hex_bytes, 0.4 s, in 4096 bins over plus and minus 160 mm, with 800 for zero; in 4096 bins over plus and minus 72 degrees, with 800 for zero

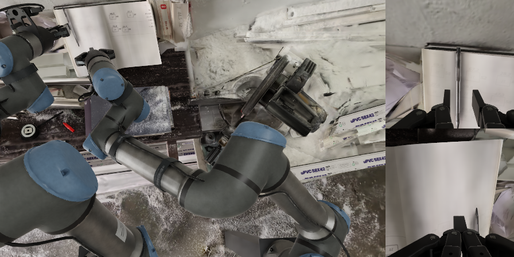R -294 841 531, -39 60 70, -91 -15 -38, 1. L -382 790 583, 18 60 78, 96 -29 1, 27. Camera 1030, 6 95 29, 100 -7 0

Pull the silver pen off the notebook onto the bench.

8137DE84B800800800FED7F37EB8EE800800800B0A
